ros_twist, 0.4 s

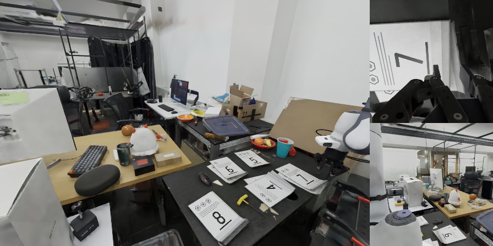R 257 -367 88, 6 -2 -100, -95 31 -7, 35. Camera 241 588 615, 72 -60 -36, -64 -77 0

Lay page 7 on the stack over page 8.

twist: {linear: {x: -0.015, y: -0.011, z: 0.001}, angular: {x: -0.01, y: 0.01, z: 0.09}}
gripper: {position: 0.035}
